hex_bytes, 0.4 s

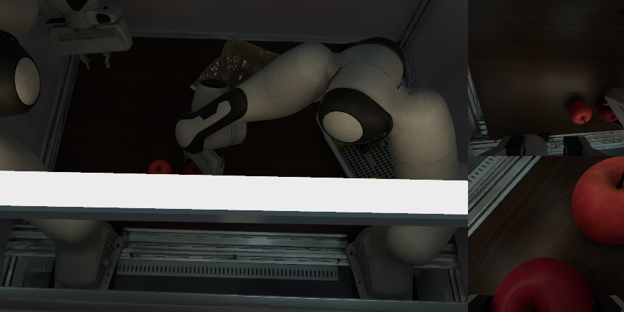R -88 1097 508, -20 88 -44, -56 26 78, 69. L -338 878 708, 11 88 -46, 99 -12 1, 27. Camera 1150, 2 89 45, 100 -2 0

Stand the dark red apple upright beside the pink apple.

7F88038007FF7F97FD2C0800800800800800800A63
